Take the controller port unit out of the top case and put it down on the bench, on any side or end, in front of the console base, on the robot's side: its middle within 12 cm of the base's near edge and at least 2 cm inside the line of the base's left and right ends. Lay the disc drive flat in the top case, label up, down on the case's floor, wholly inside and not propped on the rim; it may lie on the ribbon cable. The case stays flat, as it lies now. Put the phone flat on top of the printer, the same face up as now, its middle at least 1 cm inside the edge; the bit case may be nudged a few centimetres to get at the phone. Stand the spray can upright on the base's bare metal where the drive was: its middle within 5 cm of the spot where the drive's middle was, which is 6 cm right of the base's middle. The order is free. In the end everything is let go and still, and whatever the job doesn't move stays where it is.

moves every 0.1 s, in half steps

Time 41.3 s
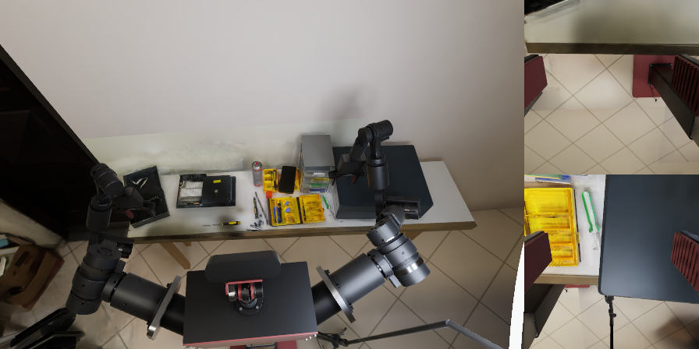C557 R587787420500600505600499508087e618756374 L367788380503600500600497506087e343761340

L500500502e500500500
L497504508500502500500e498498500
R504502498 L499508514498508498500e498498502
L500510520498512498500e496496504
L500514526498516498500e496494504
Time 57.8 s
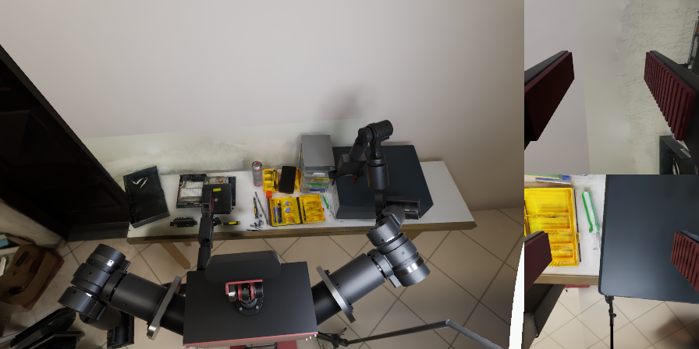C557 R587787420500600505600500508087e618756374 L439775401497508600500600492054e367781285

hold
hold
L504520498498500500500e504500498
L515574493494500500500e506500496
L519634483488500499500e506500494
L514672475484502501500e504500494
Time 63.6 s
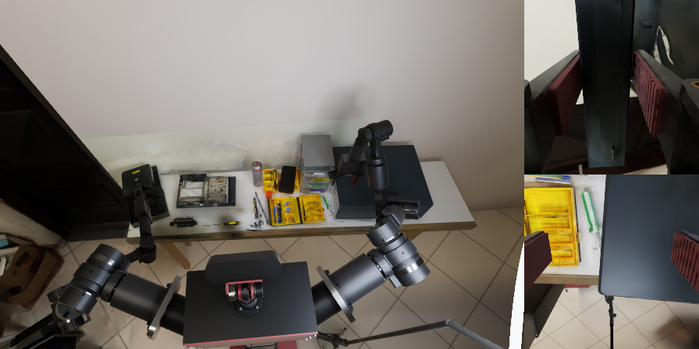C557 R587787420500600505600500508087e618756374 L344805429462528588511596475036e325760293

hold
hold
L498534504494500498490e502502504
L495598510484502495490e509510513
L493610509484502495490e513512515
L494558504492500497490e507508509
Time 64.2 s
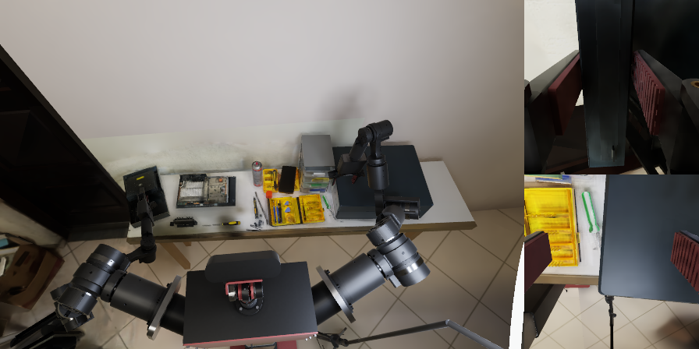C557 R587787420500600505600500508087e618756374 L343820430463536586513593467036e326761295

L500512500
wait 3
L500502500
L500504500
L500506500
L500506500
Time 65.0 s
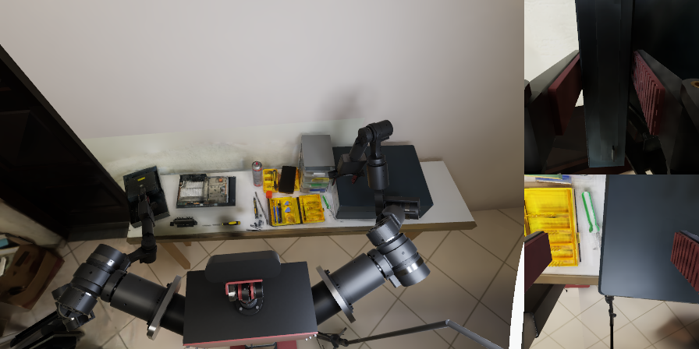C557 R587787420500600505600500508087e618756374 L343822430463536586514593467036e326762295

L500506500
L500506500
L500506500
L502506500
L500506500
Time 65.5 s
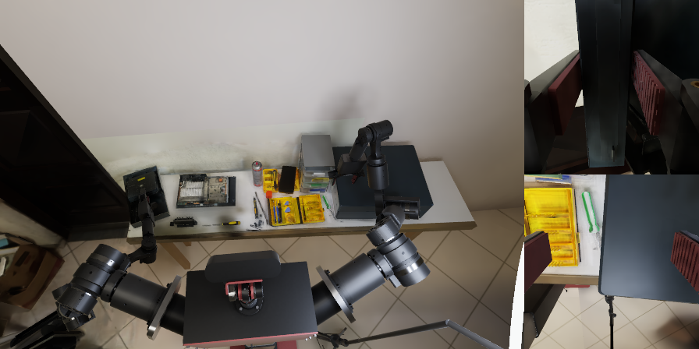C557 R587787420500600505600500508087e618756374 L343822431463536586514593467036e327762296

L500506500
L500506500
L502506500
L502506500
L500508500
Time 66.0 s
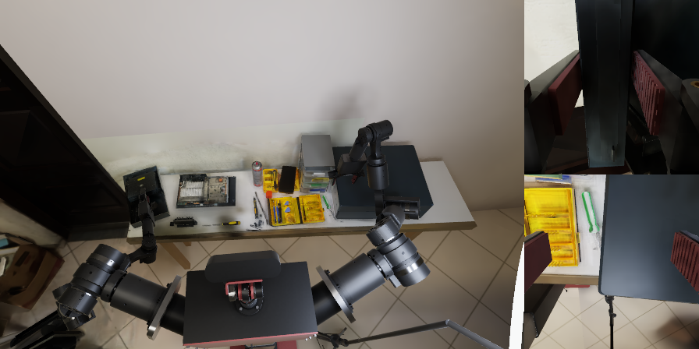C557 R587787420500600505600500508087e618756374 L343822431463535586513594468036e327762296

L500508500
L500508498
L500508498
L500508500
L500508500
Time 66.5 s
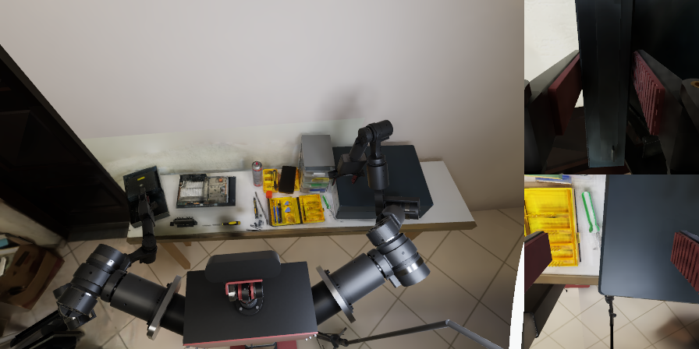C557 R587787420500600505600500508087e618756374 L342823431463534586513594468036e327762296

L500508498
L500510498
L502510498
L500500500
L500500500
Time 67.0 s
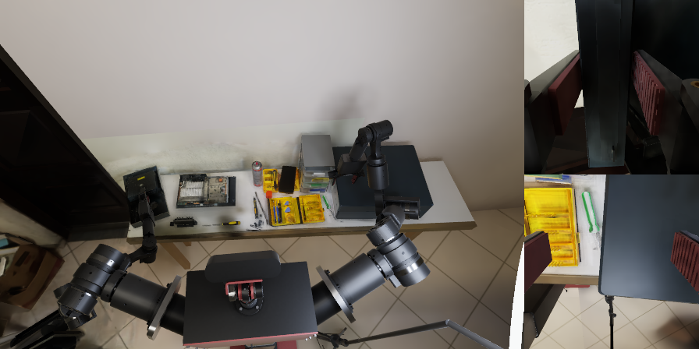C557 R587787420500600505600500508087e618756374 L342823432463534586513594468036e327762296

hold
L500504498
L500504498500500500531
L500504500500500500531
L502502500500500500529
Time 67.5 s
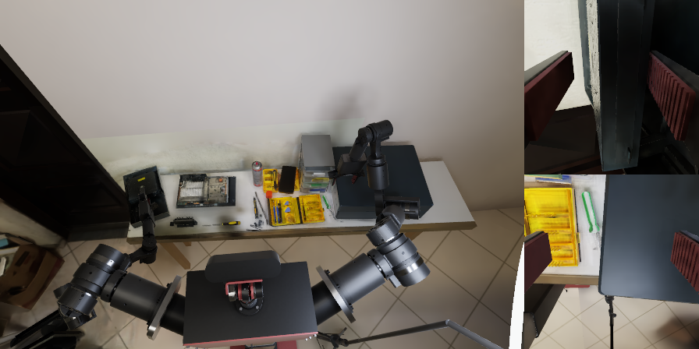C557 R587787420500600505600500508087e618756374 L342824431463535586513594467060e327762296

L500500500500500500511
hold
hold
hold
L500502498488500495500
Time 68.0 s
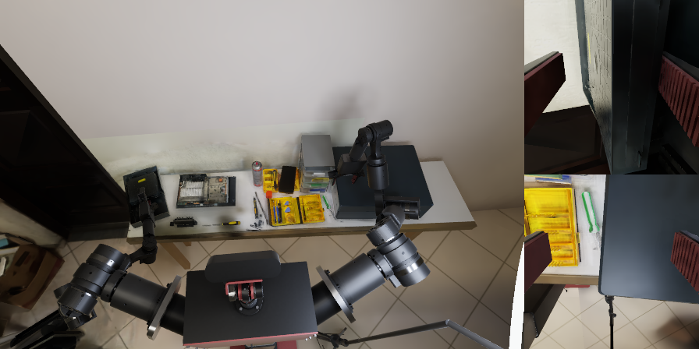C557 R587787420500600505600500508087e618756374 L343825431463537585513593465066e327762297

L500502496475500488500
L505502492471498484500
L505502488471498484500
L507506483471498484500
L508504481471498484500
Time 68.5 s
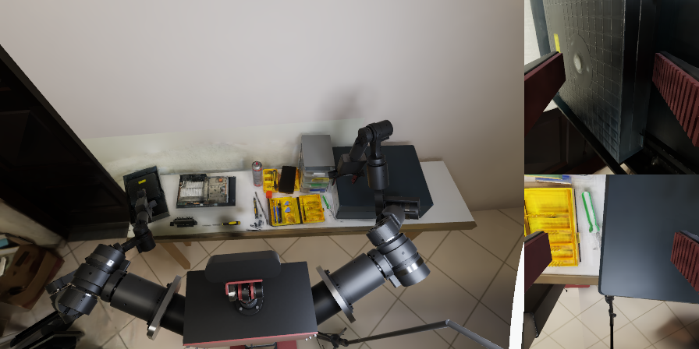C557 R587787420500600505600500508087e618756374 L344828427469563571524577442066e322757300

L515462469483500491500
L519420459
L536424475506508494519
L553436494513518491519
L560444507515524489515
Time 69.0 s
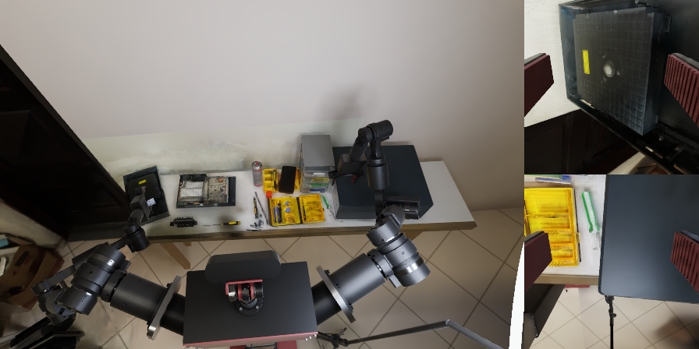C557 R587787420500600505600500508087e618756374 L354811422480564574525577441082e316750297

L563450515515528487500
L563454517515528485500
L563454517517528485500
L563454517517528487500
L563454515515528487500
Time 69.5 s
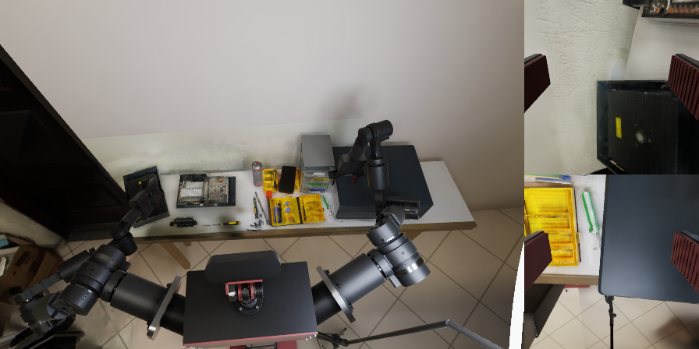C557 R587787420500600505600500508087e618756374 L372797427509552585521583448084e311743289

L565452517517528487500
L563454517517528487500
L563454517515528487500
L565452519517528485500
L535472511511514491500
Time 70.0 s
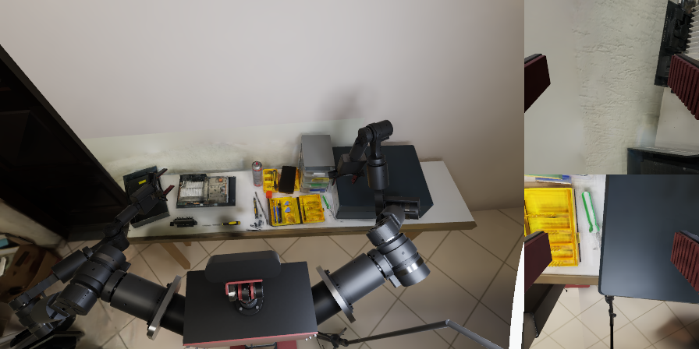C557 R587787420500600505600500508087e618756374 L388785431535537586518588455084e310742286

L508494503
hold
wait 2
L502502500e498498504
L504508502496498496500e501504508
L507518507495496492500e507514511
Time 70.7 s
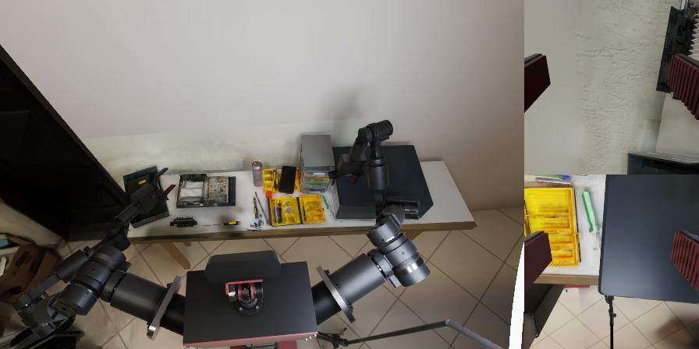C557 R587787420500600505600500508087e618756374 L389785432536535586521587456084e312744287

L515526509493492485500e513522513
L523534512493492483500e519530518
L533540515492490479500e522534522
L541544515490490477500e528540528
L551544516490490475500e532542531
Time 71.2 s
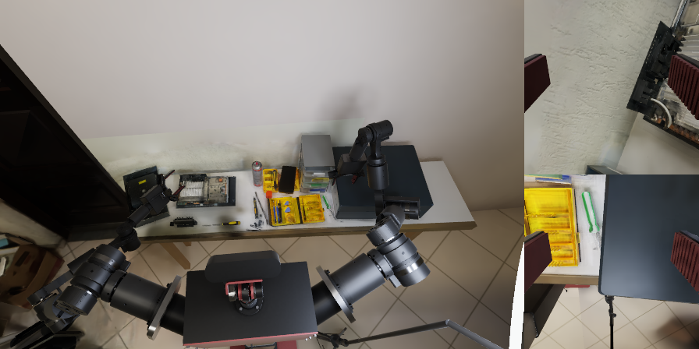C557 R587787420500600505600500508087e618756374 L397795436535536586542577451084e317752292

L559544517488488473500e537544535
L571544518488488471500e543546540
L581540519489488467500e547546542
L591536517490490469500e550544546
L599530518492492469500e554542548
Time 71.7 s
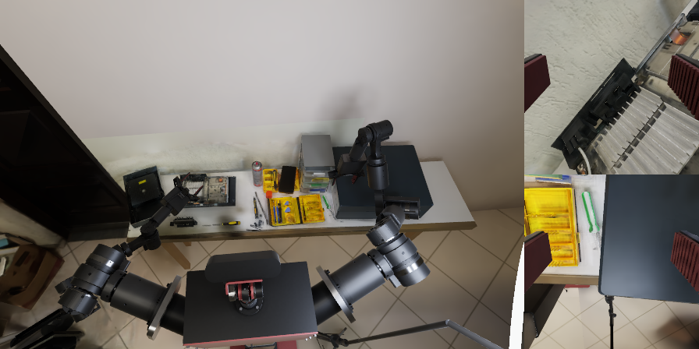C557 R587787420500600505600500508087e618756374 L416806440536535586567555450084e329763302

L609524517492494469500e558538551
L613516513492494469500e560534551
L617506511494496469500e562530551
L620498510496498470500e562526549
L620492506496498472500e562522549
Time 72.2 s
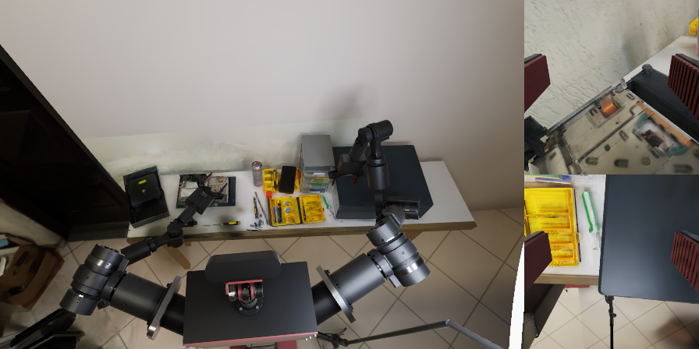C557 R587787420500600505600500508087e618756374 L445809443541530586582528451084e344771315

L616486501496500474500e560516547
L612480499498500474500e557512543
L605476496500502476500e555508541
L597474494502504478500e549506534
L585474495502502480500e546504530
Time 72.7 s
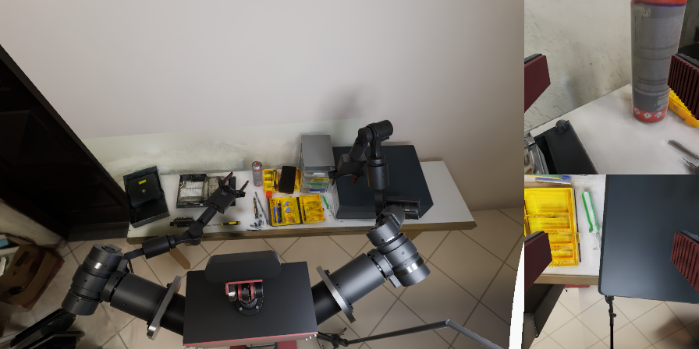C557 R587787420500600505600500508087e618756374 L471804443547522585587507450084e358774325

L573476494501502486500e540502527
L561478493501504488500e530500520
L543482493501502490500e521500514
L524490496e511500509
L510496499e504500504
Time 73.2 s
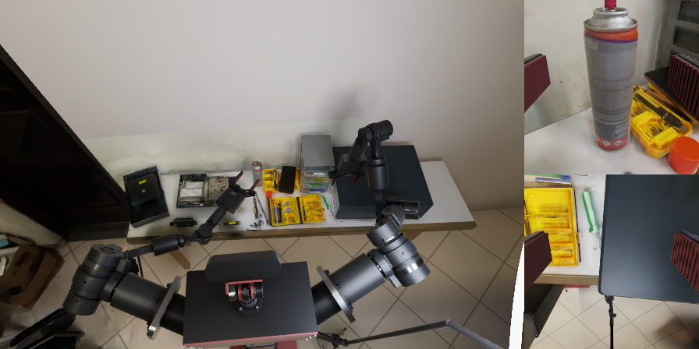C557 R587787420500600505600500508087e618756374 L483800441550517585586501449084e365774329

hold
hold
hold
hold
L511506515e511498513
L534518553500502498500e541492537
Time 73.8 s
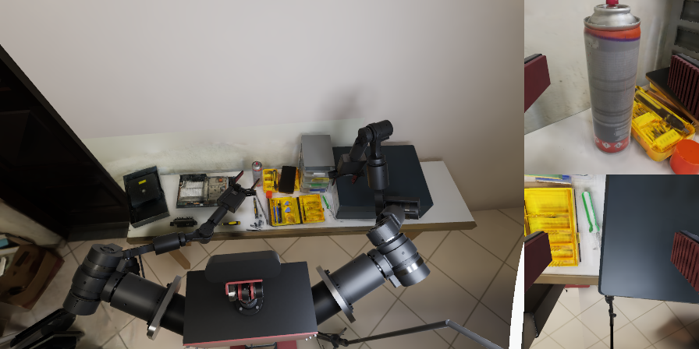C557 R587787420500600505600500508087e618756374 L484802444550517585586500449084e367774331

L550522578e566484553
L541514565e559484545
L518504531e528492520
L507496507
hold
